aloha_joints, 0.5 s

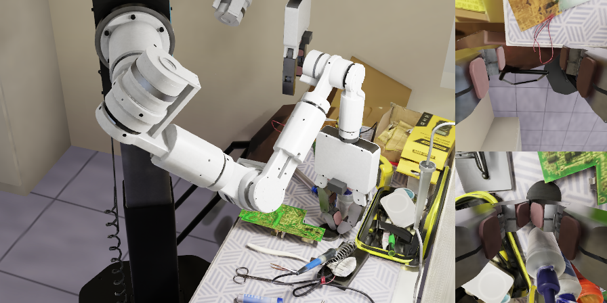R joints 140 -95 53 83 29 -125 2, 482 -278 25, 1 -1 -100, -67 75 -1, 16. L joints -140 -89 139 -106 -50 130 -47, 465 235 157, 0 0 -100, -48 -88 0, 101. Torso joints 362. Base. Camera 3 -1627 1310, 11 80 -60, 99 -14 0
[-2.436, -1.547, 2.425, -1.848, -0.876, 2.269, -0.817, 0.99, 2.442, -1.656, 0.933, 1.450, 0.504, -2.175, 0.040, 0.16, 0.362, 0.000, 0.000, 0.000]

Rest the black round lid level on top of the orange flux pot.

[-2.436, -1.547, 2.425, -1.848, -0.876, 2.269, -0.817, 0.99, 2.445, -1.646, 0.935, 1.443, 0.520, -2.159, 0.111, 0.16, 0.362, 0.000, 0.000, 0.000]
